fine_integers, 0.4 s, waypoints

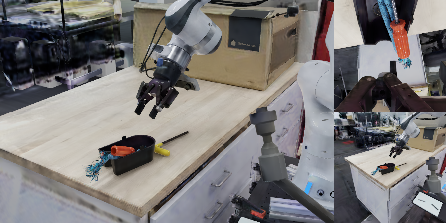R 479 207 165, 13 71 -69, -96 27 10, 59. Camera -87 1115 620, 44 -81 -39, -88 -48 0
47861,20690,16542,-14409,19993,7231,5869

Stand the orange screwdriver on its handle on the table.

50714,24303,12896,-16179,17396,7809,5815
